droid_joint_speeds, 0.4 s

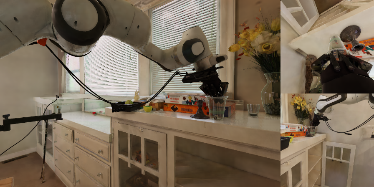R joints -11 51 1 -52 -7 133 7, 880 -171 92, 45 -15 -88, 23 97 -5, 21. Camera 199 -448 152, 62 79 -4, 79 -62 -1

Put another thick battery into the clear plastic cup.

[-0.01, -0.18, 0.01, -0.14, -0.01, -0.04, 0.00, 0.76]
